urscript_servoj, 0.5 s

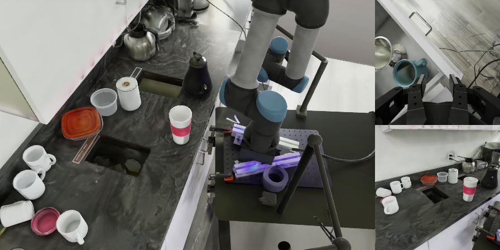R joints -291 -74 152 -192 -82 26, 22 -418 8, -1 -41 -91, -71 64 -28, 39. Camera 62 809 1018, 20 -60 -78, -95 -32 0
servoj([-5.0722, -1.2935, 2.6613, -3.3433, -1.4361, 0.4452])
rq_move(139)

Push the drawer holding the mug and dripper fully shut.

servoj([-5.0930, -1.3119, 2.6723, -3.3298, -1.4282, 0.4557])
